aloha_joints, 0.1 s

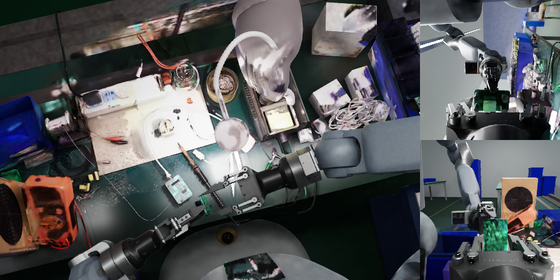R joints -157 -35 72 114 50 36 -17, 227 35 165, -11 98 -18, 99 11 0, 41. L joints 58 -21 38 -108 66 -12 -54, 222 40 162, 31 -94 16, 1 -17 -99, 75. Camera 183 39 1108, 19 -5 -98, -24 -97 0
[1.006, -0.363, 0.664, -1.891, 1.160, -0.205, -0.949, 0.72, -2.737, -0.610, 1.258, 1.998, 0.877, 0.634, -0.289, 0.39]

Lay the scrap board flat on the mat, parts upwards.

[1.003, -0.364, 0.661, -1.891, 1.163, -0.204, -0.957, 0.33, -2.738, -0.610, 1.259, 1.997, 0.876, 0.634, -0.289, 0.00]
